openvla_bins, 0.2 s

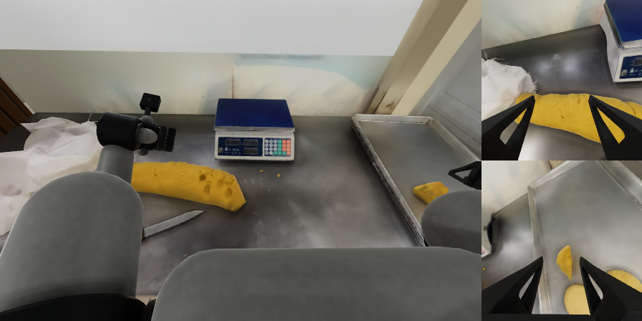R 636 50 553, 1 -7 100, 90 45 2, 62. L -264 -72 598, -15 -7 99, 97 16 16, 89. Base. Camera 578, 2 -69 -73

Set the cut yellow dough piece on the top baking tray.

128 127 127 129 128 128 177 128 128 128 128 128 128 252 128 128 128
